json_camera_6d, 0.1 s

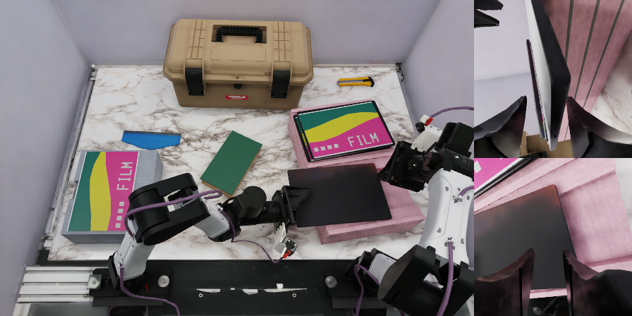R 387 47 882, -14 -8 99, 94 32 16, 35. L 180 107 931, 97 -3 24, -19 51 84, 44. Camera 960, 0 -49 -87
{"right": {"position": [0.387, 0.047, 0.882], "rotation": [0.325, -0.945, -0.028, 0.935, 0.316, 0.158], "gripper": 0.035}, "left": {"position": [0.180, 0.107, 0.931], "rotation": [0.143, 0.859, -0.491, -0.192, 0.511, 0.838], "gripper": 0.044}}

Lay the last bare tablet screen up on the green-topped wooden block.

{"right": {"position": [0.394, 0.004, 0.849], "rotation": [0.180, -0.971, -0.155, 0.979, 0.162, 0.121], "gripper": 0.047}, "left": {"position": [0.178, 0.108, 0.931], "rotation": [0.124, 0.866, -0.485, -0.193, 0.501, 0.844], "gripper": 0.030}}
